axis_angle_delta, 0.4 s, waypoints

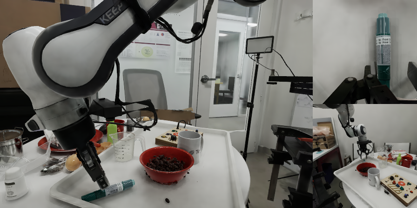R 623 212 58, -24 -28 -93, -79 61 2, 41. Camera 357 495 315, 39 -90 -18, -91 -40 2

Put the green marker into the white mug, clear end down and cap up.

position: 0.9 0.2 -3.4; rotation: 0.20 -0.92 0.33 1.4; gripper: 4.2
